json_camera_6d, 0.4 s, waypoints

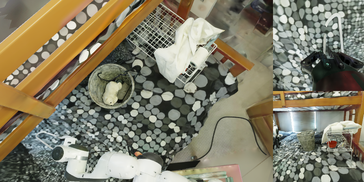R -386 412 1313, 3 29 96, -76 62 -16, 26. Camera 1411, 0 -25 -97
{"arm": {"position": [-0.386, 0.412, 1.313], "rotation": [0.645, 0.724, -0.244, -0.764, 0.624, -0.165], "gripper": 0.026}}

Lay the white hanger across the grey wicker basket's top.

{"arm": {"position": [-0.393, 0.410, 1.330], "rotation": [0.645, 0.737, -0.203, -0.764, 0.624, -0.164], "gripper": 0.027}}
